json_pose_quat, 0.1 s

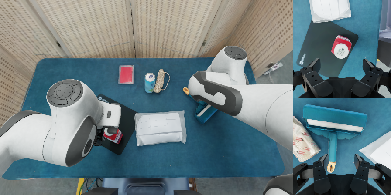R 544 -263 133, 0 1 -100, -77 64 1, 52. L 341 172 245, 0 1 -100, -100 2 0, 85. Camera 209 5 860, 40 1 -92, 3 -100 0
{"right": {"position": [0.544, -0.263, 0.133], "rotation": [0.002, -0.425, 0.905, 0.006], "gripper": 0.052}, "left": {"position": [0.341, 0.172, 0.245], "rotation": [0.005, -0.700, 0.714, 0.002], "gripper": 0.085}}

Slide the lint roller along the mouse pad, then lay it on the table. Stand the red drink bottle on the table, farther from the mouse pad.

{"right": {"position": [0.570, -0.267, 0.114], "rotation": [-0.004, -0.392, 0.920, 0.000], "gripper": 0.051}, "left": {"position": [0.340, 0.165, 0.238], "rotation": [-0.002, -0.708, 0.707, -0.002]}}
